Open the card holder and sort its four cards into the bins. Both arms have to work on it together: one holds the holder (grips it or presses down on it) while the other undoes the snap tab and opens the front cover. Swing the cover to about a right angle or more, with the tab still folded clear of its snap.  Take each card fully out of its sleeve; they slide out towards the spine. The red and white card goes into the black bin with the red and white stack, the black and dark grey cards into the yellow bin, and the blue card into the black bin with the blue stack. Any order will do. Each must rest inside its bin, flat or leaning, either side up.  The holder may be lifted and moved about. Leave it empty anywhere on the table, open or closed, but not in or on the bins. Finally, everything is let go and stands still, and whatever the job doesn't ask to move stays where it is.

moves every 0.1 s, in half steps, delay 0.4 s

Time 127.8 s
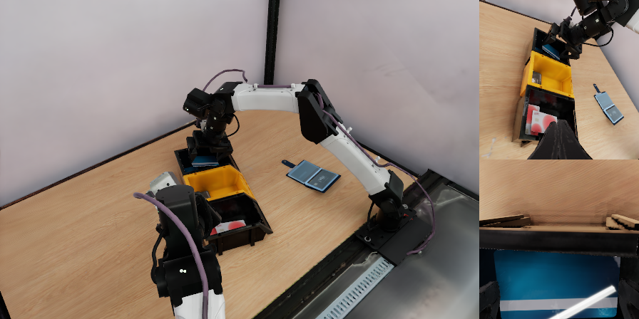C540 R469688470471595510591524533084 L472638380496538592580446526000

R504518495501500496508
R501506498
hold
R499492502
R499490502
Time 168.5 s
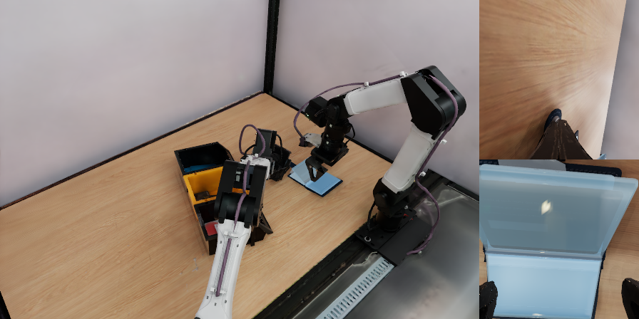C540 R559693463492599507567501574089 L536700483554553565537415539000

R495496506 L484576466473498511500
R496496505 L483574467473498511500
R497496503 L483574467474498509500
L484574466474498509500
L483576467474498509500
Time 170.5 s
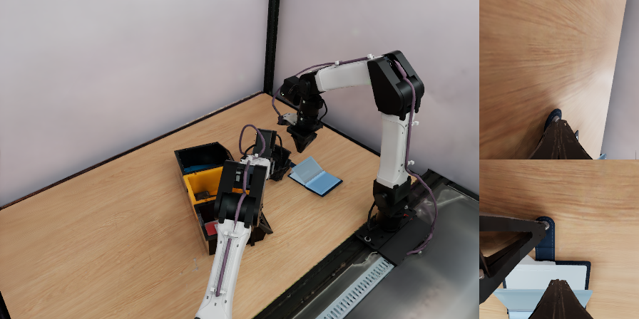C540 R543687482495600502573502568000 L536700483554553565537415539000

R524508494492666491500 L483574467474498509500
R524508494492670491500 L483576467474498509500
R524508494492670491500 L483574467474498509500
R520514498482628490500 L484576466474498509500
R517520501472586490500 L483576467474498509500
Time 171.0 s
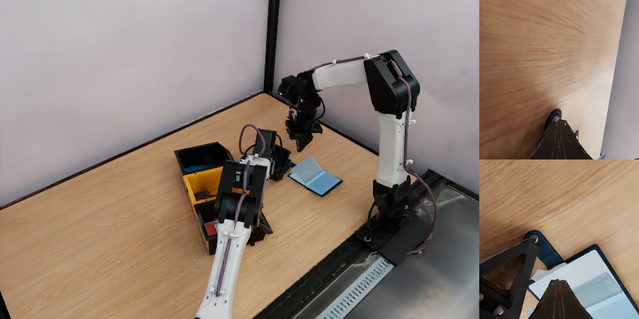C540 R543687481496600501600504496000 L536700483554553565537415539000

R516528503462550489500 L483574467474498509500
R517536496455530488500 L483574467474498509500
R520538483459516486500 L483574467474498509500
R522532474468510486500 L483576467474498509500
R526526469475506484500 L483576467474498509500
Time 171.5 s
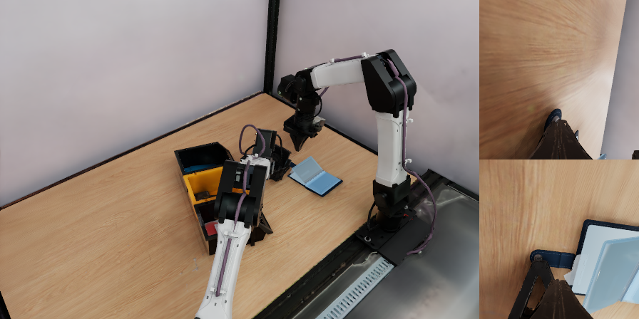C540 R542688483495600495574500433000 L536700483554553565537415539000

R525518474480504486500 L483576467474498509500
R524518481483504486500 L483574467474498509500
R524522481483504486500 L483574467474498509500
R524524481482502484500 L483576467474498509500
R524522481483502486500 L483576467474498509500
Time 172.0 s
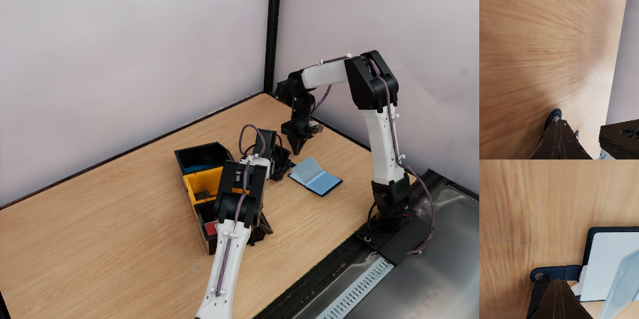C540 R542693484499598482571488430000 L536700483554553565537415539000

R524514481486502486500 L483576467474498509500
R524508478488502487500 L483574467474498509500
R524504481489502488500 L483574467474498509500
R524504481488504490500 L483574467474498509500
R524506481488504490500 L483574467474498509500
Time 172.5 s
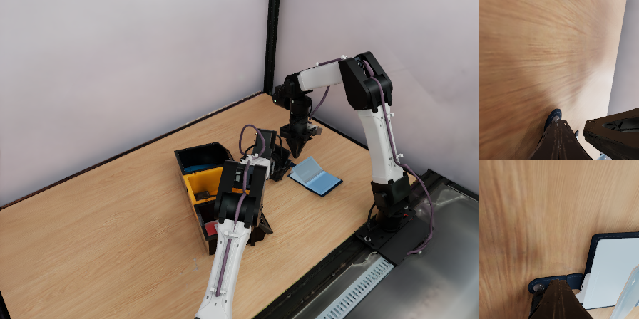C540 R542697484501598478570484431000 L536700483554553565537415539000

R520506483489502491500 L483576467474498509500
R515504489494502492500 L483574467474498509500
R512502495497502495500 L483576467474498509500
R508500499 L483574467474498509500
R506500502 L483574467474498509500
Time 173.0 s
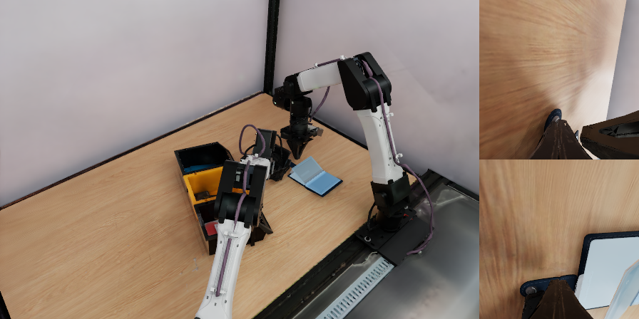C540 R544697482504597475570479431000 L536700483554553565537415539000

R503500503 L483574467474498509500
L483576467474498509500
L483574467474498509500
L483574467474498509500
L483574467474498509500
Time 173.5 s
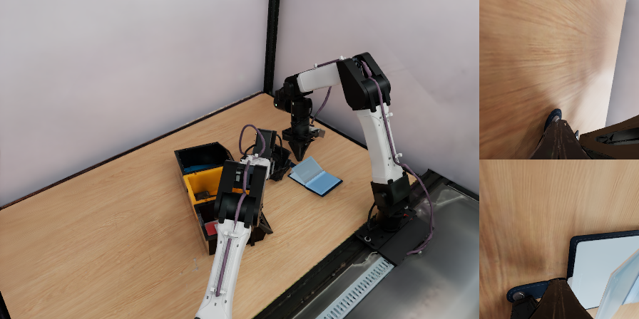C540 R545697481505596472568476431000 L536700483554553565537415539000

L483576467473498511500
L483574467474498509500
R505498494 L483574467474498509500
R512496486 L483574467474498509500
R518490479 L483576467474498509500
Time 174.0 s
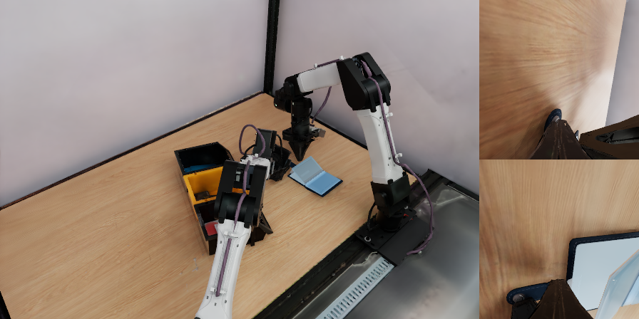C540 R545697481506596473568476431000 L536700483554553565537415539000

R522482474 L483576467474498509500
R518468481506500505500 L483576467474498509500
R516458487508500506500 L483574467474498509500
R520456483508500506500 L483574467474498509500
R526456475506500505500 L483574467474498509500
R543456455509500511500 L483574467474498509500
R554456443517502517500 L483574467474498509500
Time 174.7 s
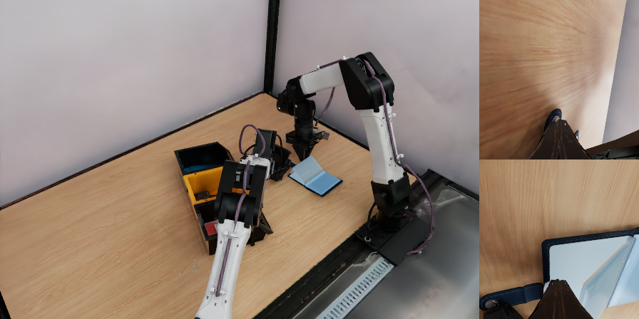C540 R548696477507596472568475431000 L536700483554553565537415539000

R543466455515500516500 L483574467474498509500
R536484460520498520500 L483576467474498509500
R533508465520496520500 L483576467474498509500
R534522460514496517500 L483574467474498509500
R528532466513496516514 L483574467474498509500
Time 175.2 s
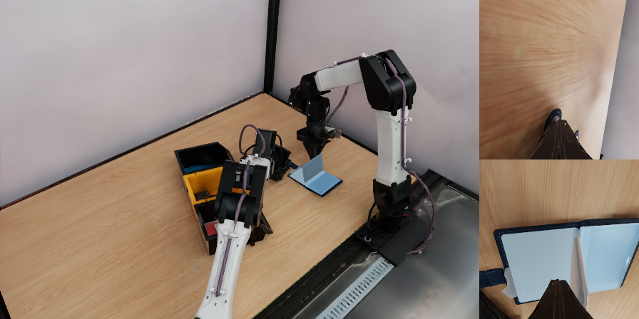C540 R557688468502597476566481427000 L536700483554553565537415539000

R514542483511494515506 L483576467474498509500
R506544487508494512505 L483574467474498509500
R489526491512488508518 L483576467474498509500
R470504501520482507525 L483574467474498509500
R455480501529472503526 L483574467474498509500
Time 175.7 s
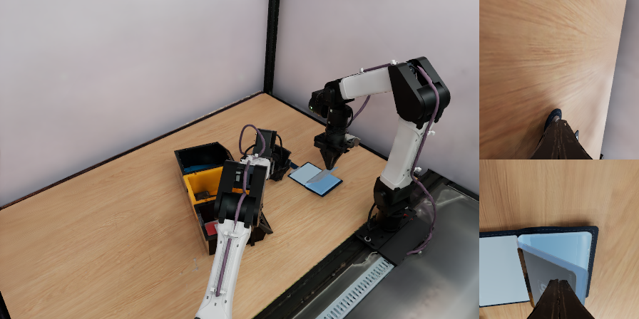C540 R565691460497599483566489426010 L536700483554553565537415539000

R449464499534468497510 L483576467474498509500
R463470500528430501517 L483574467474498509500
R481478507519396503512 L483574467474498509500
R493486515512364505519 L483576467474498509500
R496490515508342506512 L483576467474498509500
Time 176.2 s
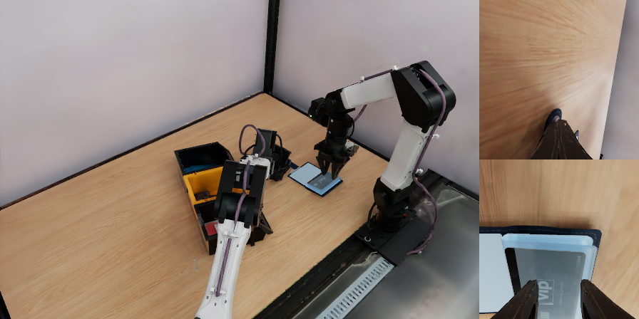C540 R562693457499600490574494433036 L536700483554553565537416539000

R492490512505328507519 L485574469474498509500
R491490511505322507512 L483574467474498509500
R484492515512356510527 L485574469474498509500
R479492519518394513520 L483576467474498509500
R475492521523428517513 L483574467474498509500
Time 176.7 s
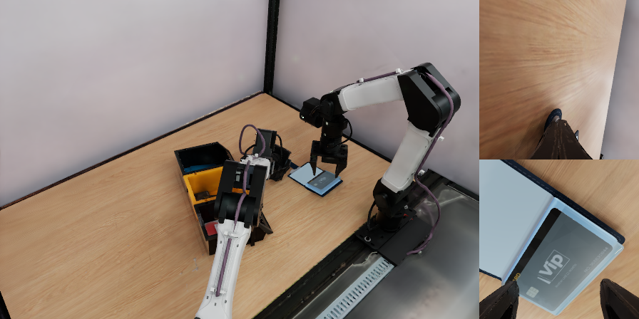C540 R561691457502600496600498495062 L536700483554553565537416539000

R472496521524446518500 L483574467474498509500
R472500518524454518500 L483574467474498509500
R467502517526458519500 L483574467474498509500
R470502517523466517500 L483574467474498509500
R474498515517476514500 L483574467474498509500
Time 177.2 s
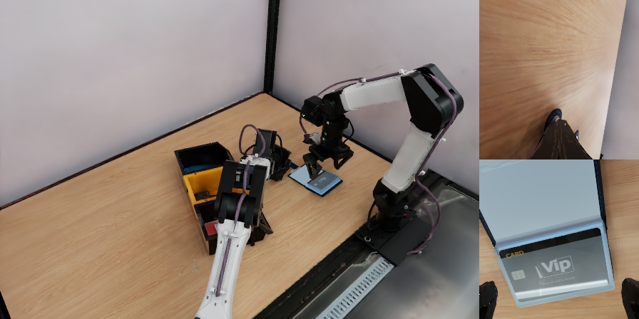C540 R560690458498600501585501552089 L536700483554553565537416539000

R477498515512484510500 L483576467474498509500
R481498510511488509500 L485576469474498509500
R482498509509490508500 L485574469474498509500
R484498507508490506500 L483574467474498509500
R486498507508492506500 L483574467474498509500
